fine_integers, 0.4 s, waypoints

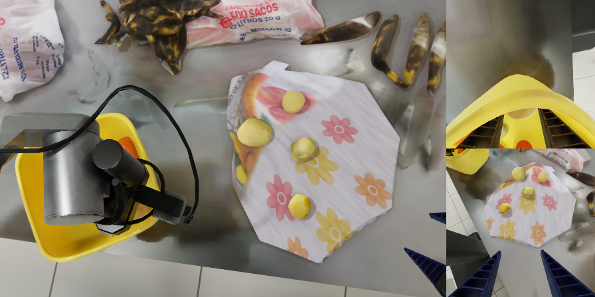R 285 -293 173, 35 57 -74, 85 -53 0, 61. L 286 142 26, -3 -13 -99, -98 18 1, 49. Camera 207 -21 838, 24 3 -97, 13 -99 0
28510,-29283,17340,-23161,-12851,-8872,6139,28613,14174,2642,19399,-23222,1237,4858

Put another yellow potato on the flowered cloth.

28515,-29275,17328,-23174,-12833,-8872,6233,28859,15130,11235,19703,-22765,1571,3713
